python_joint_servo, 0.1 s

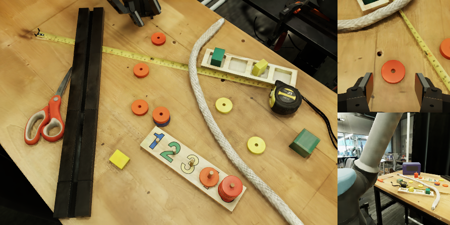R joints -232 -61 90 -87 -70 -151, 487 -265 65, -4 61 -79, 100 6 0, 46. Camera 780 149 538, -30 -35 -89, -75 67 -1
arm.servo_j([-4.046, -1.061, 1.577, -1.523, -1.217, -2.638])
arm.gripper.move(0.046)

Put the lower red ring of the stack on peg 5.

arm.servo_j([-4.044, -1.060, 1.589, -1.533, -1.217, -2.636])
